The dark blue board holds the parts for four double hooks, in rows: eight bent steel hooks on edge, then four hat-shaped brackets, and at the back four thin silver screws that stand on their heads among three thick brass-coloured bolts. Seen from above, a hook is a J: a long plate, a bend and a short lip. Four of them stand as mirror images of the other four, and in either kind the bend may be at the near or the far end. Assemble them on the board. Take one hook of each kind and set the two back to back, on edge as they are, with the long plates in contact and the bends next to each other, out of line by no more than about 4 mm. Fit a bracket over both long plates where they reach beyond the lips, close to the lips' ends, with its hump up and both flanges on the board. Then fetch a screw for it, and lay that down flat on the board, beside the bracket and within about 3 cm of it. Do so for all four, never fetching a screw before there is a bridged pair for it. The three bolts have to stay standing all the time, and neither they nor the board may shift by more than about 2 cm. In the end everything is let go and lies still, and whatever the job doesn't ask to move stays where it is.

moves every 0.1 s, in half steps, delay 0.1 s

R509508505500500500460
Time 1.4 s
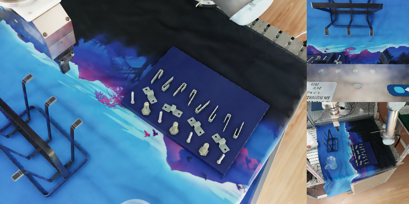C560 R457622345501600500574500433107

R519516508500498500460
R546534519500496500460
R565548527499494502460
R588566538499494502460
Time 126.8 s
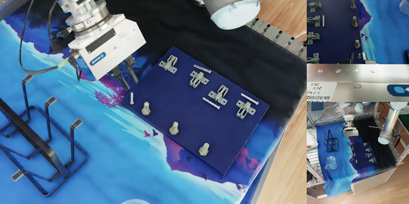C560 R497659350547577456569499572019

R501500496
R501500493
R500506490
R499510492
R499522494
R501530498
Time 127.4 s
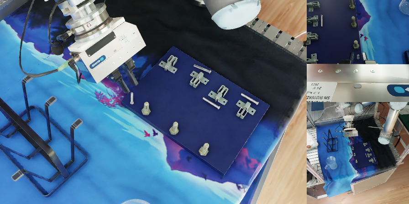C560 R497660349546577456569500572019

R501534498
R501532498
R501524498
R501518498
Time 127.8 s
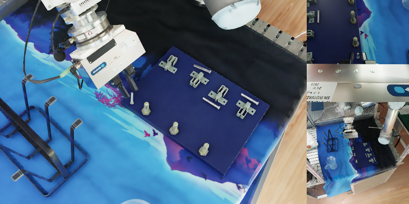C560 R497667349546577456569500572019

R501510498
R503508500
R502502501498498499481
R500500500498498499481
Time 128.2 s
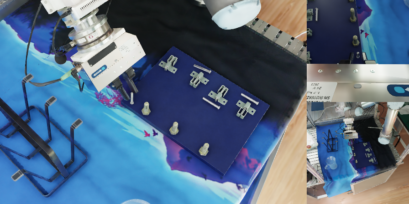C560 R497668349547577456569500572007

R500498500500500500494
hold
hold
hold
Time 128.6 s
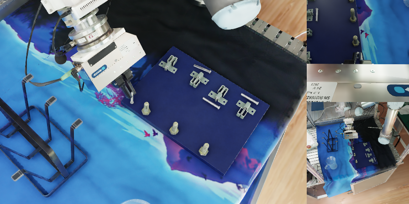C560 R497668349547577456569500572005

R500490500
R500478500
R498462499
R498454499
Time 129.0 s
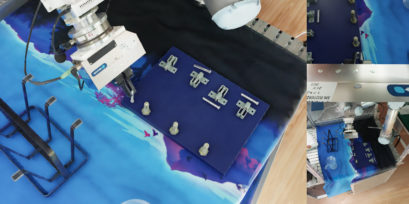C560 R497666349547576456569499572005

R500462503504508495497
R505474507510516490497
R510492513525538476497
R513500519537554468497
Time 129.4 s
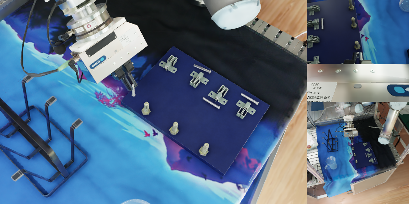C560 R498660350547576456574493567005

R518510528548574457497
R523512532555580452497
R523512535557586449497
R523512532559586450497
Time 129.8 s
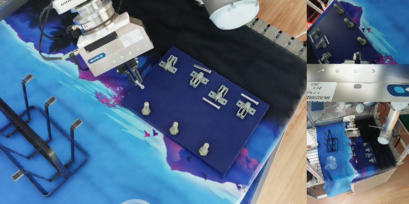C560 R502661355549576458586451513005

R525512533560588451497
R525512533560586451497
R523512535560586451497
R522512533560586451497
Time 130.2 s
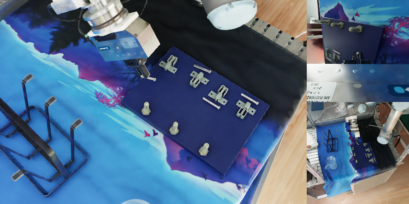C560 R506663360550577460562436455005

R523512532562588452497
R525512533564588454497
R525512533564586454497
R525512533564586454497
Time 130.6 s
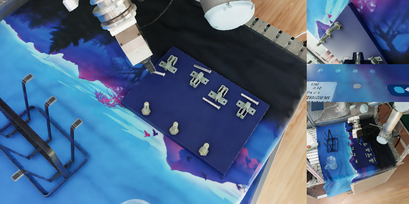C560 R510666366552577462505453412005

R522510531557578459497
R520510526552572465497
R513506519537548476497
R508504512525532485497
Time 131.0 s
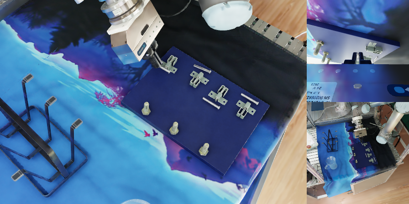C560 R514667372553576464453491412005

R503502505511514493497
R500502503504506498497
hold
hold
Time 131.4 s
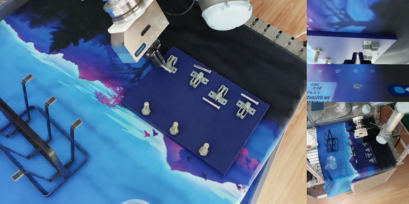C560 R515668373554577465445500417005

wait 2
R498504499
R500510497500498500497
R501520498
R503524500
R502522501
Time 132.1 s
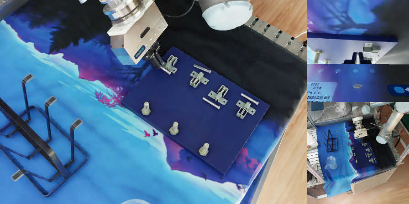C560 R515671372554577465446500416005

R502518501
R502512501500500500514
R502508501500500500507
hold
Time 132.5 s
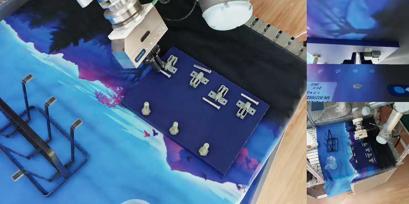C560 R515673372554577465446500416010

hold
hold
hold
R500490500
R500480500
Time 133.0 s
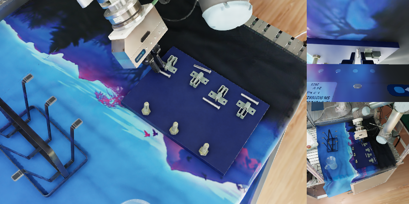C560 R515673373554577465446500416012

R495452503
R489432507
R476418519500500500540
R470418527500500500540
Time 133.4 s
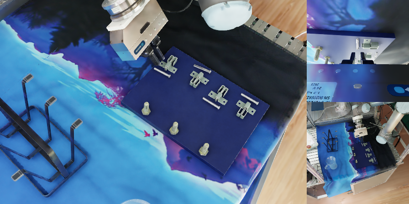C560 R514662374554577465446500416026

R471438526500500500534
R482458516499500502516
R492482506500500500506
R496490502
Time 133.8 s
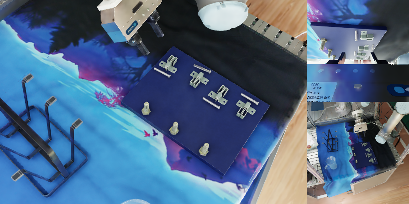C560 R510654378554577465446500416059

hold
hold
hold
hold
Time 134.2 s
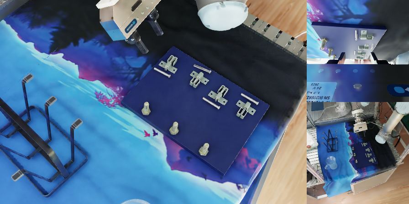C560 R510653378554577465446500416059

hold
hold
hold
hold
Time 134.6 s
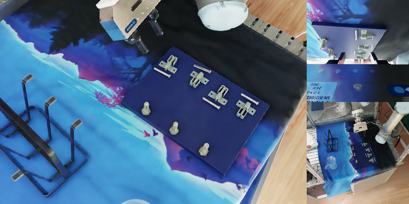C560 R510653378554577465446500416059

hold
hold
hold
hold
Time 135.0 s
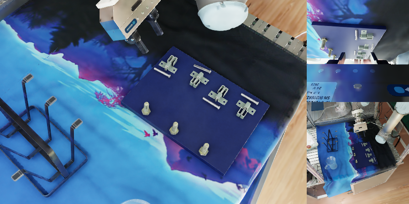C560 R510653378554577465446500416059

hold
hold
hold
hold
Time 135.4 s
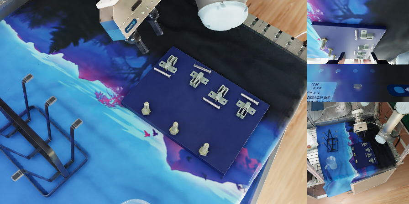C560 R510653378554577465446500416059

done
